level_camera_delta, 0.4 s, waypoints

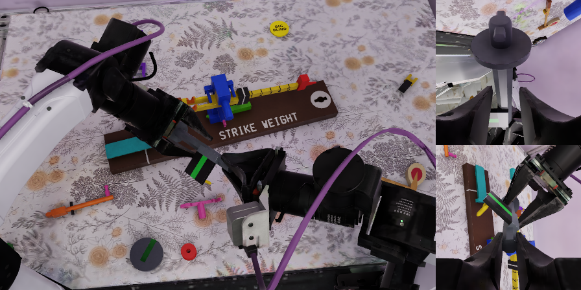R 10 567 228, -92 27 29, -6 -82 57, 16. L -40 605 283, 60 80 -4, 53 -36 77, 30. Camera 813, -1 91 42, 100 1 0

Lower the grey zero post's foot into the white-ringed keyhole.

R499497501500500501484 L470461501500500500501
